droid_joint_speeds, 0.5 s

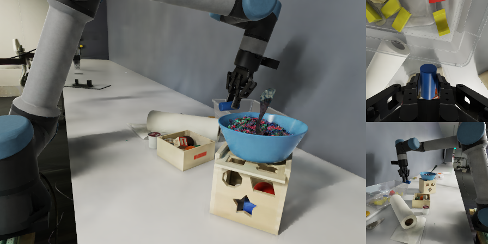R joints -196 -67 74 -83 -87 -11, 612 -19 180, -20 12 -97, -10 -99 -10, 26. Camera 126 -626 350, 43 85 -31, 90 -44 5

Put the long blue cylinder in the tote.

[0.04, 0.17, -0.36, 0.12, 0.00, 0.17, 0.96]
